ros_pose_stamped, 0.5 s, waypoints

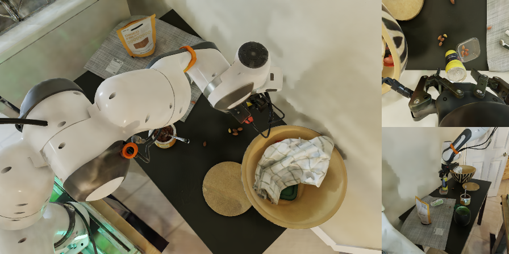R 675 -184 126, 15 -2 -99, 17 98 0, 89. Camera 242 -311 1104, 23 20 -95, 64 -77 0
pose: {position: {x: 0.6749, y: -0.1838, z: 0.1262}, orientation: {x: 0.087, y: 0.993, z: -0.005, w: 0.078}}
gripper: {position: 0.0890}

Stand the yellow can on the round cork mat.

pose: {position: {x: 0.6785, y: -0.1852, z: 0.1205}, orientation: {x: 0.088, y: 0.992, z: -0.008, w: 0.084}}
gripper: {position: 0.0887}
